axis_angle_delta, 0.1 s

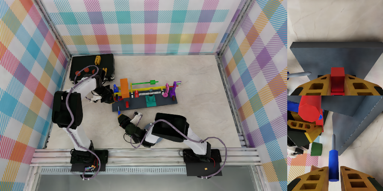R 226 144 38, 79 58 -22, -1 -35 -94, 12. L 333 198 55, 4 -37 -93, 99 13 0, 13. Camera -163 1 960, 50 1 -87, -1 -100 -1

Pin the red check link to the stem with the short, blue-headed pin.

right position: 1.5 -0.1 2.4; rotation: 0.78 -0.35 -0.52 8.7; gripper: 0.0
left position: 0.0 0.0 0.0; rotation: 0.14 0.99 0.03 0.1; gripper: 0.0
